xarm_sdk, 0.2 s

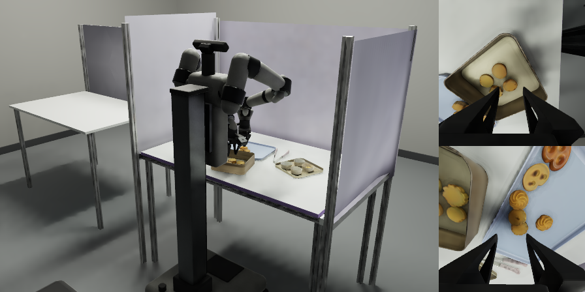R 403 65 72, 0 0 -100, 79 62 0, 53. L 204 0 85, -1 0 -100, -95 32 0, 44. Base. Camera -1314 -1147 819, 73 59 -34, 63 -78 0
right.set_servo_cartesian([403.4, 64.6, 71.5, 179.9, 0.0, 128.0])
right.set_gripper_position(505)
left.set_servo_cartesian([204.3, -0.5, 85.1, 179.7, -0.2, -108.4])
left.set_gripper_position(415)
base.move(0.0, 0.0, 0.0)

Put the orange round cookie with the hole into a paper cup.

right.set_servo_cartesian([402.3, 77.8, 70.3, 180.0, -0.1, 127.9])
right.set_gripper_position(508)
left.set_servo_cartesian([203.9, -1.2, 85.4, 179.7, -0.2, -108.4])
left.set_gripper_position(428)
